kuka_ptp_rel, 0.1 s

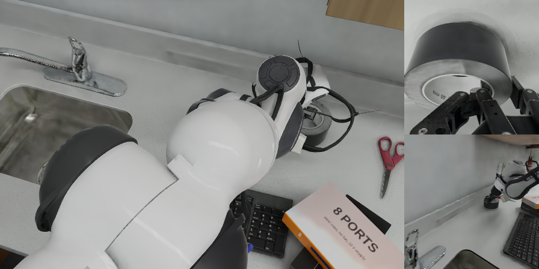R joints -41 39 21 -99 -23 167 6, 745 -276 48, 52 -11 -84, 21 98 0, 26. Camera 76 -250 808, 57 17 -80, 28 -96 0

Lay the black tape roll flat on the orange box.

PTP_REL {A1 0.01, A2 -0.04, A3 -0.02, A4 -0.05, A5 0.00, A6 0.02, A7 0.00}
GRIP(0.0)
